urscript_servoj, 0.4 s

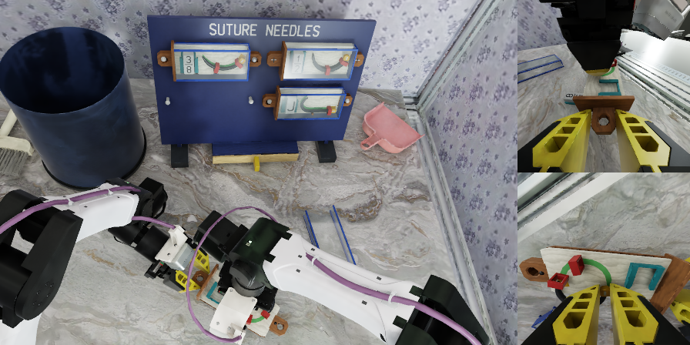R joints 51 99 71 -61 -1 -105, 193 -61 70, -1 2 -100, 42 91 1, 11. L joints -27 123 72 -55 70 107, 229 23 56, -49 -80 -34, -85 52 1, 28. Camera -1 2 841, 51 -11 -85, -4 -99 11
servoj([0.8907, 1.7352, 1.2431, -1.0636, -0.0252, -1.8343]) # right
rq_move(225) # right
servoj([-0.4704, 2.1438, 1.2564, -0.9677, 1.2140, 1.8656]) # left
rq_move(178) # left

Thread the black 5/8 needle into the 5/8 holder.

servoj([0.9390, 1.7406, 1.2619, -1.0755, -0.0231, -1.7753]) # right
rq_move(255) # right
servoj([-0.4699, 2.1432, 1.2559, -0.9654, 1.2139, 1.8632]) # left
rq_move(218) # left
